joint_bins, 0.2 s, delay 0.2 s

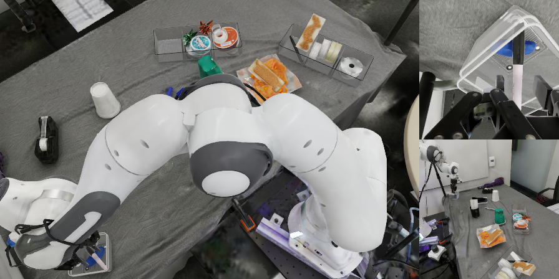R joints 37 44 20 -91 -1 118 -140, 332 530 92, -33 -8 -94, 21 -98 1, 37. Camera 14 371 1055, 35 -29 -89, -65 -76 -1

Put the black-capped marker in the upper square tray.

127 119 130 132 130 115 129 114
